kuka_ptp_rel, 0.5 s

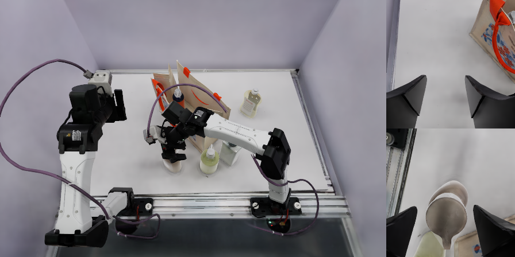R joints 60 112 103 -51 -28 -39, 180 130 171, -20 61 -77, 96 29 -1, 82. L joints -2 56 81 -56 -2 -1, 269 308 345, 86 2 -51, 2 -100 0, 57. Camera -168 39 961, 50 0 -87, -1 -100 0

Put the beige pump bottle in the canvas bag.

R: PTP_REL {A1 -0.05, A2 -0.11, A3 -0.25, A4 0.19, A5 -0.14, A6 0.02}
R: GRIP(60.1)
L: GRIP(57.6)
